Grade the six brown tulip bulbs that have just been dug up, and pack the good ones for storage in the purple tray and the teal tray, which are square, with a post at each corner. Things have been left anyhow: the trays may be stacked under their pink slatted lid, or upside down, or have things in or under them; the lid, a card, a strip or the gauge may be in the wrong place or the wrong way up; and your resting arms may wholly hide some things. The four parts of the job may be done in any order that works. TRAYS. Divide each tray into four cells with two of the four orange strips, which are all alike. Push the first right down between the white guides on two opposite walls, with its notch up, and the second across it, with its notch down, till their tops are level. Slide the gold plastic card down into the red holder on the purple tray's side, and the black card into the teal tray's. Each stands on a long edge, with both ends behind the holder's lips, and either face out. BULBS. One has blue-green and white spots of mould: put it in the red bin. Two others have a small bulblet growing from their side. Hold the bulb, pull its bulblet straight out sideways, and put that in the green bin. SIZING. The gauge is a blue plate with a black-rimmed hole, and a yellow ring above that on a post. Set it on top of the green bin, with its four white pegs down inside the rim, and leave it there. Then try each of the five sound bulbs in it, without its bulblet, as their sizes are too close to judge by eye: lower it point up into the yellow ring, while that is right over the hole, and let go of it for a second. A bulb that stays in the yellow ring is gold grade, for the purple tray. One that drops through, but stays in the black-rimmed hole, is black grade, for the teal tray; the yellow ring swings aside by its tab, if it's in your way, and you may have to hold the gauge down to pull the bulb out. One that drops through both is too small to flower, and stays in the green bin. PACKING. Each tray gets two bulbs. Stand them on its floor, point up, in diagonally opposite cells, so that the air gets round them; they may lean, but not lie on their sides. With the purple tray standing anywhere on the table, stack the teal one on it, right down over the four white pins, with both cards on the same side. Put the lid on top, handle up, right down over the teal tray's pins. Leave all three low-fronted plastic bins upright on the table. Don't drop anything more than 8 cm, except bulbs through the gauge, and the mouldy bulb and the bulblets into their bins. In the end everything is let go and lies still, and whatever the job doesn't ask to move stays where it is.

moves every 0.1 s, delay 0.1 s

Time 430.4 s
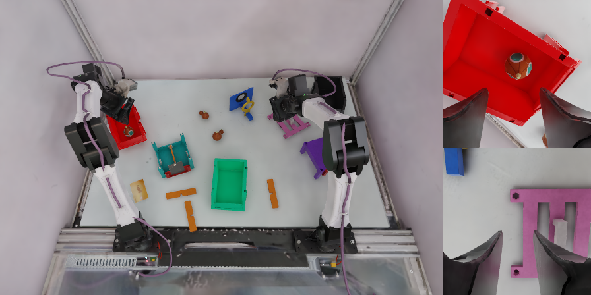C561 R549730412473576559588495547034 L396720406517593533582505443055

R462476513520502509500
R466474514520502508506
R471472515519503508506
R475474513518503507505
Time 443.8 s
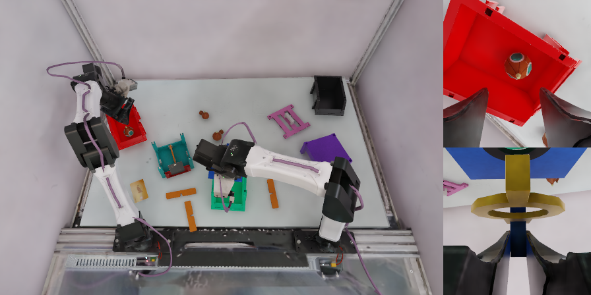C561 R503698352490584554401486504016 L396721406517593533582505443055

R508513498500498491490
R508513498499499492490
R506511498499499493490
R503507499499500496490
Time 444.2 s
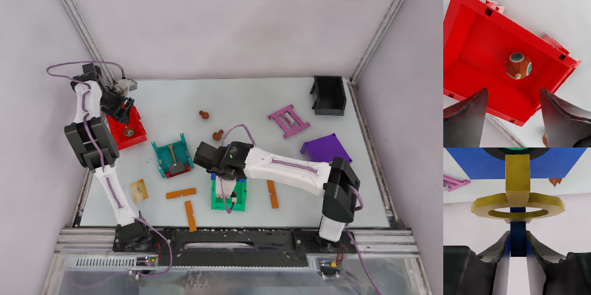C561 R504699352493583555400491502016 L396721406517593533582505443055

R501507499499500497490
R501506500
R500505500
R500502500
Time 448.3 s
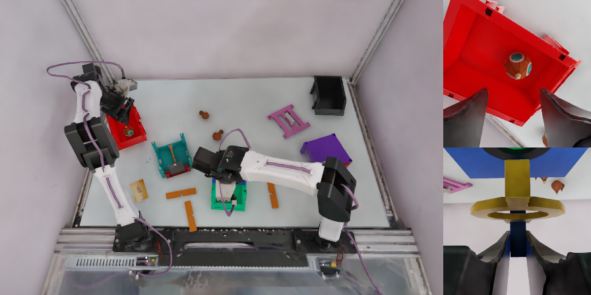C561 R504704351496584555400494502016 L396721406517593533582505443055

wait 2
R500501501
R499502501501500500490
R499504501
R499505501
R499506501
R499506501
R500506501
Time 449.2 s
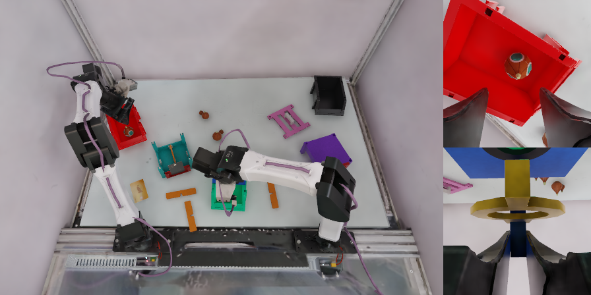C561 R504704351496584555400495502016 L396721406517593533582505443055

R501506500
R501506500
R501506500
R502506500
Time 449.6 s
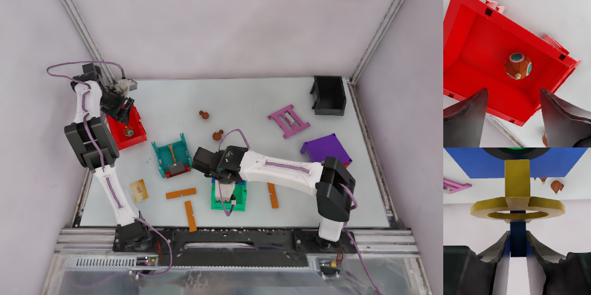C561 R504704352496584555400494502016 L396721406517593533582505443055

R502506500
R501504500
hold
R499498501
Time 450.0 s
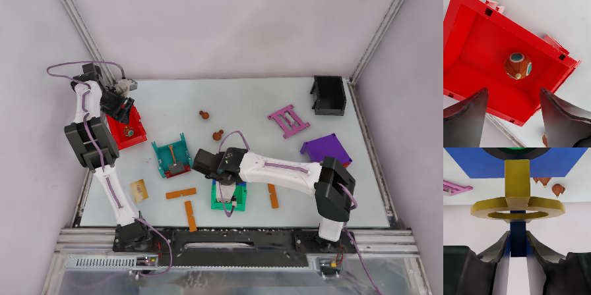C561 R504706351496584555400495502016 L396721406517593533582505443055

hold
hold
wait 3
R500501500
R501504500
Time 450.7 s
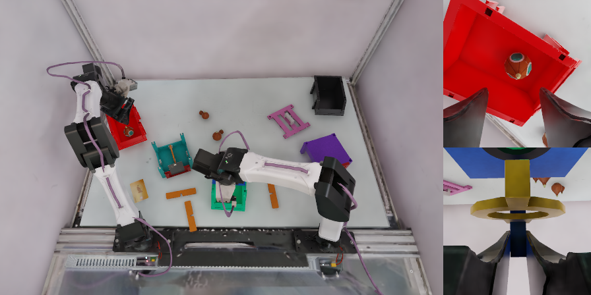C561 R504706352496583555400494502016 L396721406517593533582505443055

R501507500
R501509500
R501507500
R500505501
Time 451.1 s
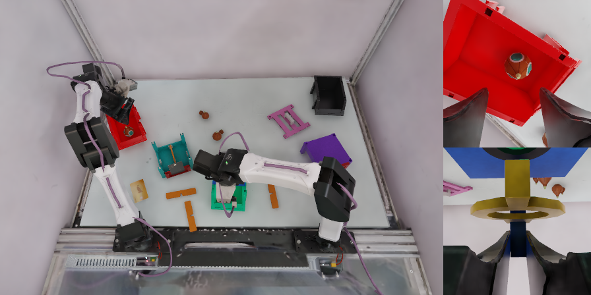C561 R504707352497583555400495502016 L396721406517593533582505443055

R500503501
R500503500
R501503500
R501503500
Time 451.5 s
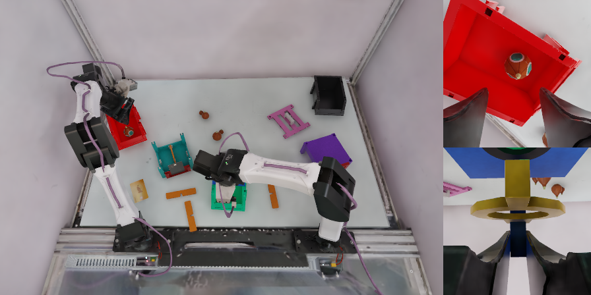C561 R504708352496583555400494502016 L396721406517593533582505443055

R501503500
hold
hold
hold
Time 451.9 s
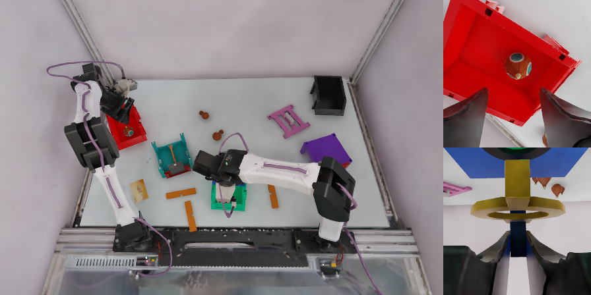C561 R504708352496583556400494502016 L396721406517593533582505443055

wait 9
R500500500500500500525
R500500500500500500525
R500500500500500500523
R499498500
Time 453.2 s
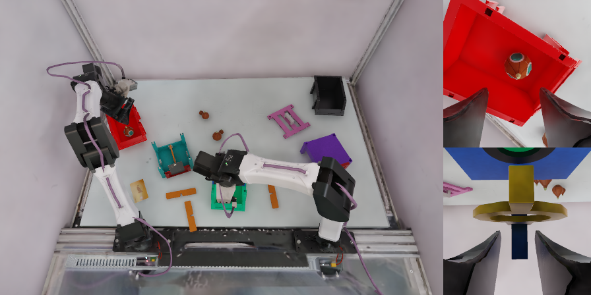C561 R505709352497583556400495502039 L396721406517593533582505443055

R498490491
R498483482
R501473476501506504500
R505462475502513507500
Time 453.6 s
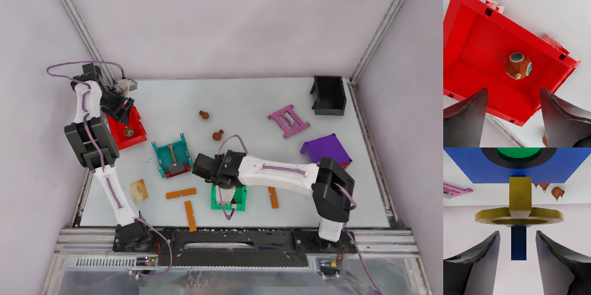C561 R504709349497584555400496501040 L396721406517593533582505443055

R513453487505525513500
R523451498507536516500
R532459507509543517500
R536467510510548517500
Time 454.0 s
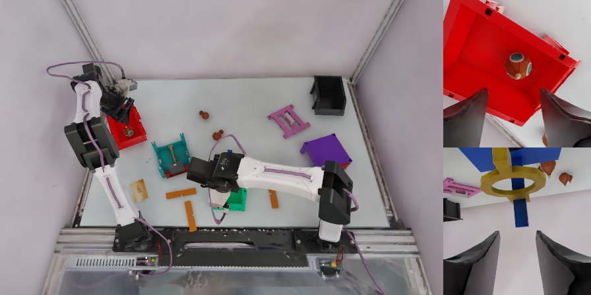C561 R504700344498583556402486516040 L396721406517593533582505443055

R538477512511550517500
R540480513512551518500
R539480513514551519500
R538480512516550520500
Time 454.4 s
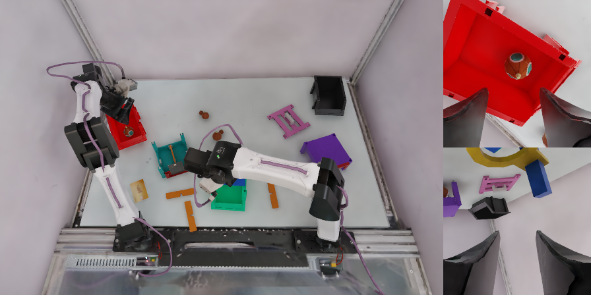C561 R512694347512578561425467557040 L396721406517593533582505443055

R536482512518549521500
R535485512519549520500
R533488513520548521500
R531490514522547521500
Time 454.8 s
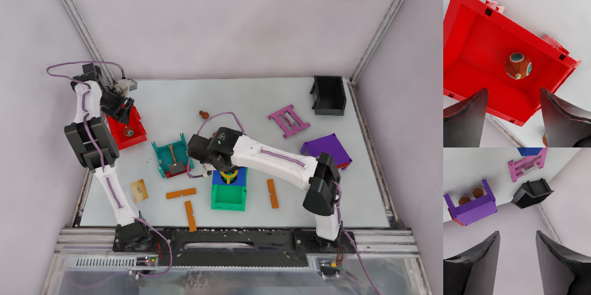C561 R520692351527574562465448578040 L396721406517593533582505443055

R530493515524546521500
R528495515526546521500
R526497516527545521500
R526498516528545521500
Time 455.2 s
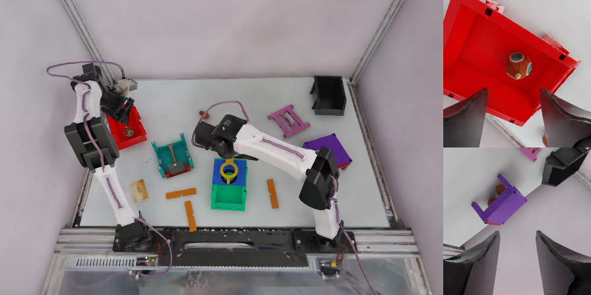C561 R528693356540570560510432573040 L396721406517593533582505443055

R529500515529545520500
R531501514530545518500
R533505513531545516500
R535509510530545514500
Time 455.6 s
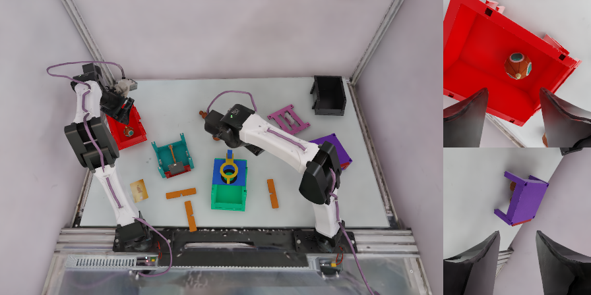C561 R535695361552565555549424543040 L396721406517593533582505443055

R536512510531545513500
R535513510533544512500
R534515512535543512495
R532517513536542511495
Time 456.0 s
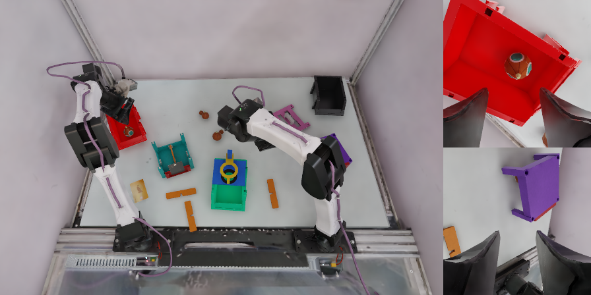C561 R545700364566561544568427499040 L396721406517593533582505443055

R530520516539540512500
R529522519541540511500
R529526520543539510500
R528526522544538510500
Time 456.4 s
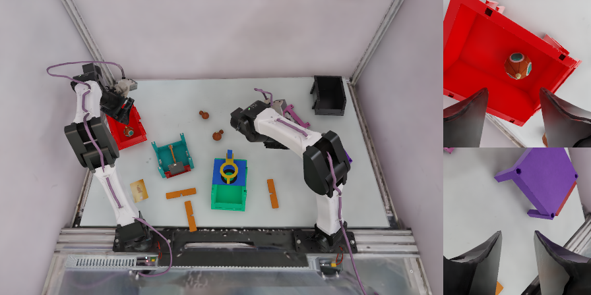C561 R554708366575557534566437459036 L396721406517593533582505443055

R526529521543535508500
R525532521542533507500
R523533521538528505500
R521532520535525504500
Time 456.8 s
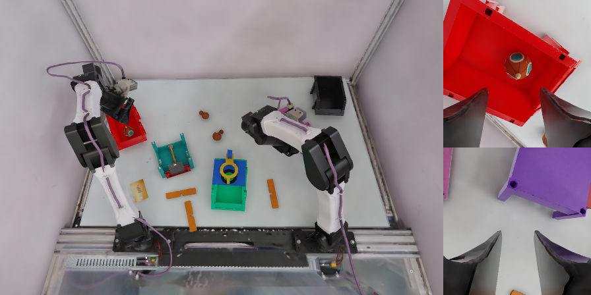C561 R563719369581553523546466418036 L396721406517593533582505443055

R522531521529519502500
R522530521524514501500
R517519517517508500500
R511507514512504499500
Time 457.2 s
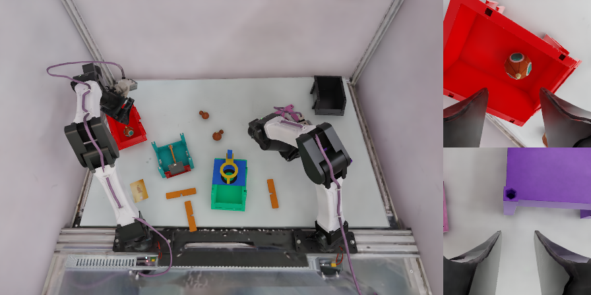C561 R570731372584552518529487405036 L396721406517593533582505443055

R505496513509501498500
R504492510507500497500
R505492507505500497500
R505492506504500497500
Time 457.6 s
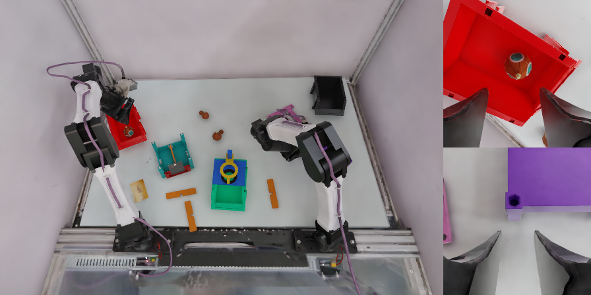C561 R571733374583552519526493404036 L396721406517593533582505443055

R505493504503500497500
R503494503502500498500
R501495502
R500496501
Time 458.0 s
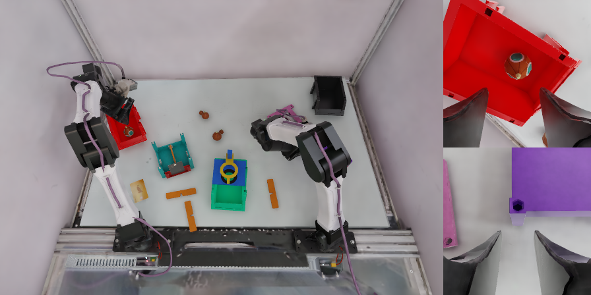C561 R572732375584550521526495404036 L396721406517593533582505443055

R500497500
R500498500
R500498500
R500498500
R500498500
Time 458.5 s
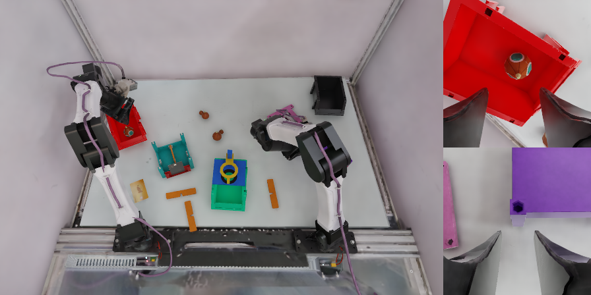C561 R572732375585549521526496404036 L396721406517593533582505443055

hold
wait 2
R505505502501500498500
R508509503501500495500
R510511503501500494500
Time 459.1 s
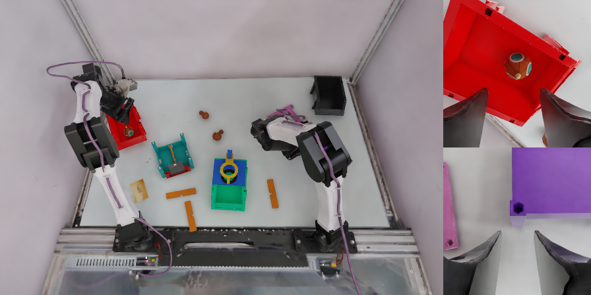C561 R572731375585549521526495404036 L396721406517593533582505443055

R510515503501500493500
R510518503501500494500
R509518502502500494500
R508517501502499495500
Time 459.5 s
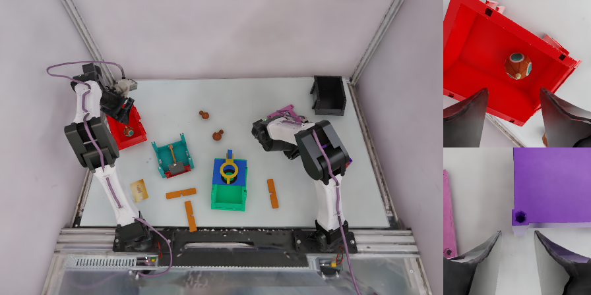C561 R574732377587545521526495403036 L396721406517593533582505443055

R509517500501499495500
R509517500501499495500
R509518500500500494500
R507516499500500495500
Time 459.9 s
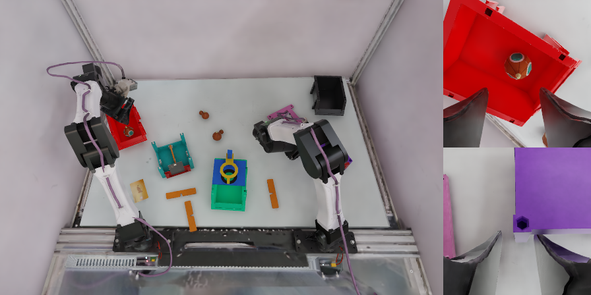C561 R576734378588542522525497403036 L396721406517593533582505443055

R505514498499499496500
R504510498
R503509498
R503509497
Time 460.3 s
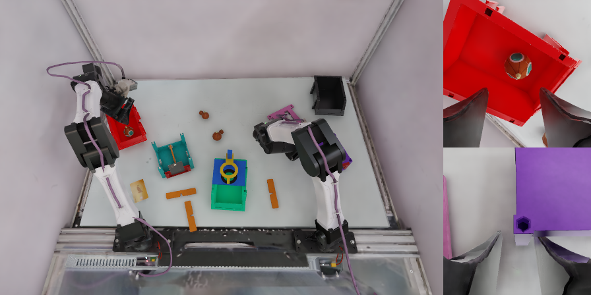C561 R577736378589540522525497403036 L396721406517593533582505443055

R503508497
R503508497
R502506498
R501505499
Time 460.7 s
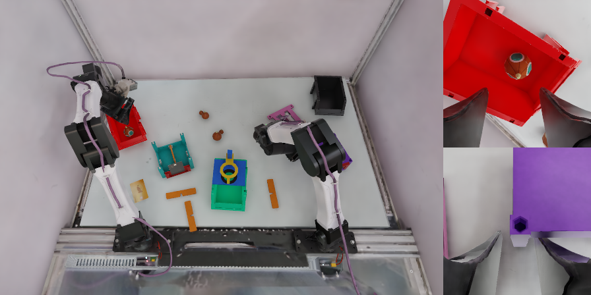C561 R578737377589539522526497403036 L396721406517593533582505443055

R500502499
hold
hold
hold
R500499499500500500465
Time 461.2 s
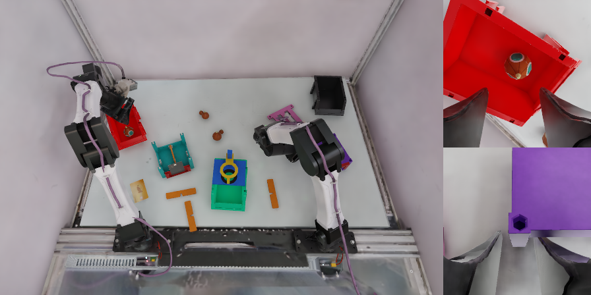C561 R578738377590538522526496403036 L396721406517593533582505443055

R500499499500500500465
R500499499500500500476
R500499500500500500487
R500499500500500500487
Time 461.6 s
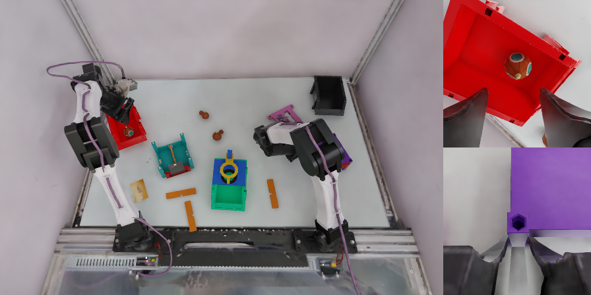C561 R578738377590538522526496403014 L396721406517593533582505443055

R500499500500500500487
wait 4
R500487501
R500475503
R500463502
R499451504
R499442504
R500440503
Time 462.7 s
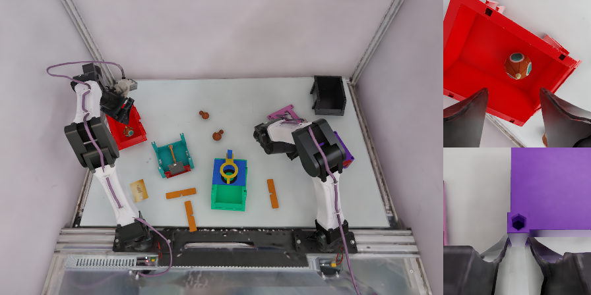C561 R578733377590538522526495404014 L396721406517593533582505443055

R501454500
R502469498
R502481497
R501486499
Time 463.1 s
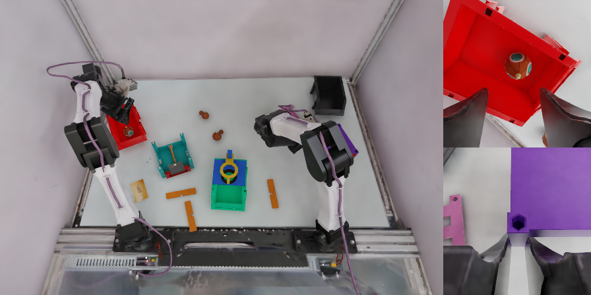C561 R577723378590538522526496403014 L396721406517593533582505443055

R501487501
R500487501
R500487502
R500489502
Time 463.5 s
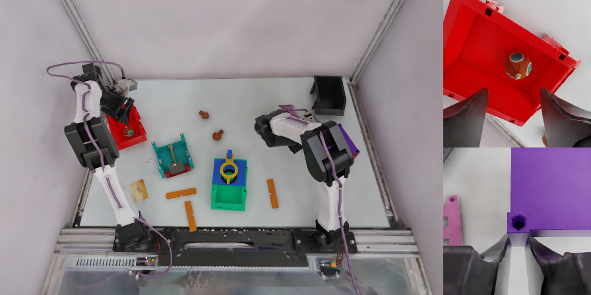C561 R578722378590538522526495404014 L396721406517593533582505443055

R500492501
R500498500
hold
R500503500
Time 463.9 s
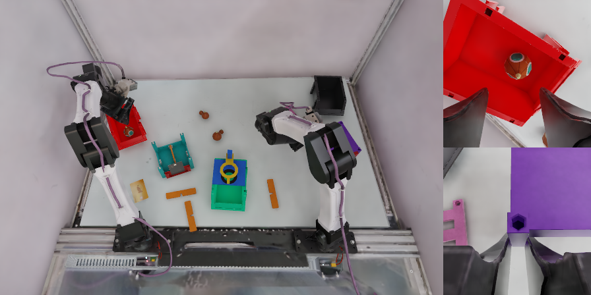C561 R578719378590538522526496403014 L396721406517593533582505443055

R500503500
R500503500
R500503501
R500503500
R500503500
R500502500
R500502500
R500502500
R500502500
R500502500
R500502500
R500502500
hold
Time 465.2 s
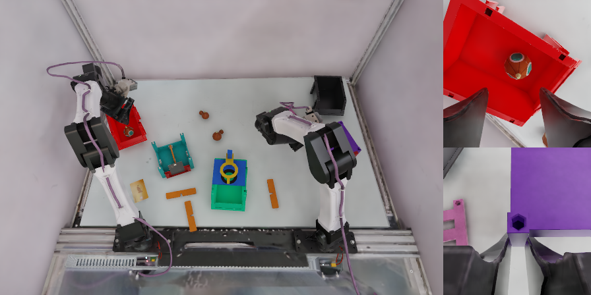C561 R578719378590538523526497403014 L396721406517593533582505443055

R489482502498499506490 L522486497509503497500
R478462504498497512490 L544473494518506494500
R465452506496495523490 L566461492527509490495
R459447505495493531490 L578443503538512489495
R453454500493490539490 L583439513544514486494
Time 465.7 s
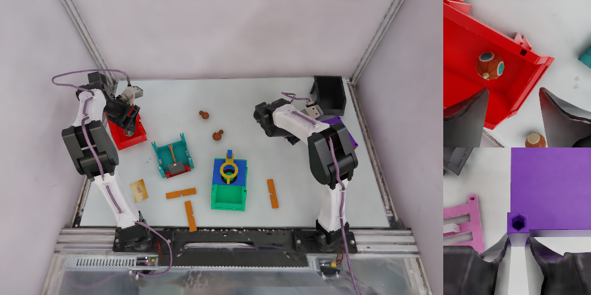C561 R573712382584548524527500404014 L406720398524590538580504440053

R448464498490487543490 L584449514543516483500
R445473498489486547490 L584460511540518481495
R442477500488485549490 L585464509538520480500
R440475501490485550490 L587462507537523479495
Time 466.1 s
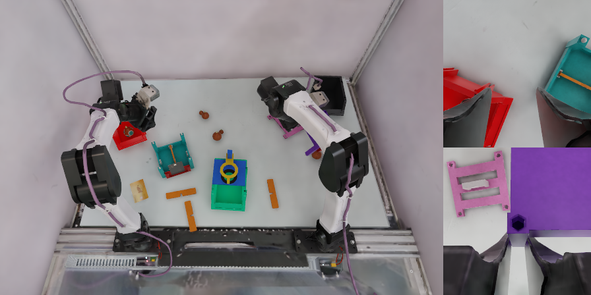C561 R560700384558577527535507407014 L431708396542568561572516432047

R436471501491484552490 L588456506538525479500
R432469501492484553490 L588453504538527479495
R430468502493484554490 L588453499537529479500
R429469503492484554490 L585454496535530480495
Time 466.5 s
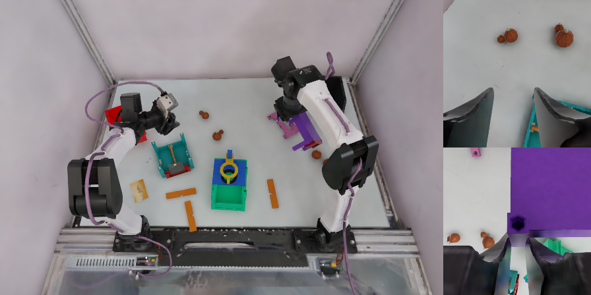C561 R548693385517596524539516409014 L456704394566541563559524423042

R427470505492483554490 L582454494534530480500
R426468506493483555490 L573462494529527483500
R426463506494484557490 L565475493524525485500
R427456508496485558490 L552488495518519489500
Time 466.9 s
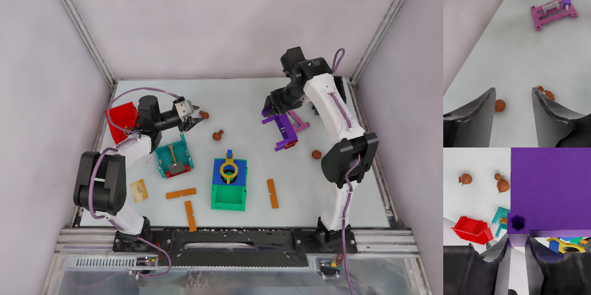C561 R534689386474596514540523411014 L480694392586512549542538417038

R427450510497485560490 L543497498515514491500
R443456509499488547490 L528497500511508494500
R460464506500492535490 L516493501508505496500
R475472502500494523490 L507489501506502497500
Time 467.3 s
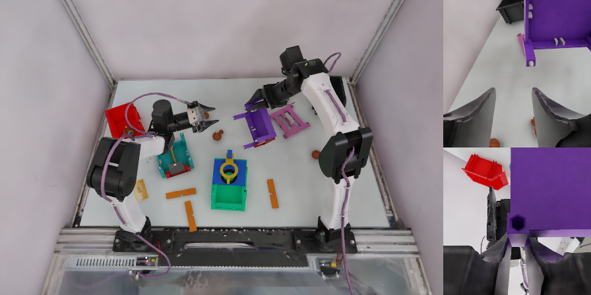C561 R520683388440580506537534414014 L491696391593502538533543416038

R482476500500496517490 L504488502505501497500
R485479500500496515490 L504490502504501498500
R486480500500497514490 L504492502503501498500
R487482500500497512490 L503494501502501498500
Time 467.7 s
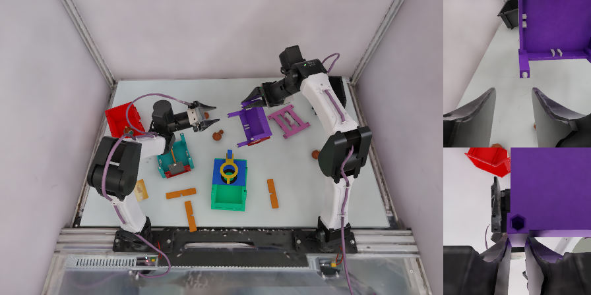C561 R516681389432573505535538414014 L492694391593499536533546417038

R490486499500497510490 L503496501
R492490498499497508490 L503498501
R495492497499498506490 L502500501
R497496497499498503490
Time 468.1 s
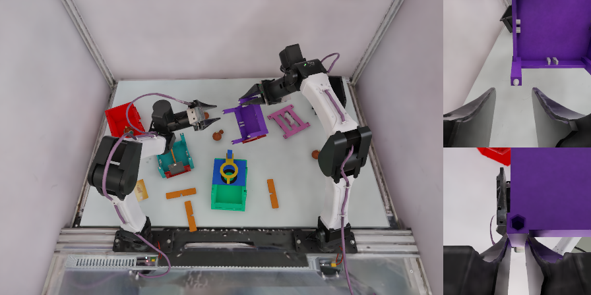C561 R514678389426568504533541415014 L493692391593497536533547418038

R499498498
hold
hold
hold
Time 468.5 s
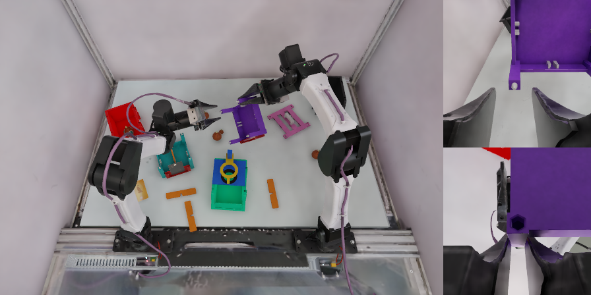C561 R513677389425566503533541415014 L493692391593497535533547418038

R501498498
R501499499
hold
hold
